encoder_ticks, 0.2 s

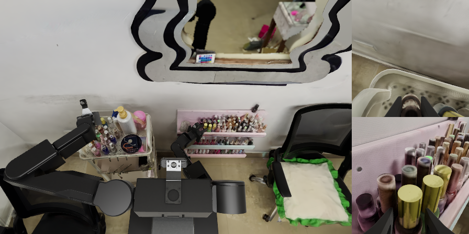R joints -19 -8 30 -72 17 -80 30, 483 -182 58, 64 -75 -18, -76 -65 1, 31. L joints 105 -78 -108 122 99 63 -39, 419 430 256, 62 22 -76, 33 -94 0, 17. Camera -171 -1 1218, 53 -1 -85, 1 -100 1
1830,1955,2392,1224,2236,1138,2384,31,3244,1164,818,3440,3179,2767,1600,17

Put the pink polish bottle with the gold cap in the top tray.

1831,1959,2391,1219,2222,1139,2377,30,3237,1168,819,3429,3189,2766,1602,2
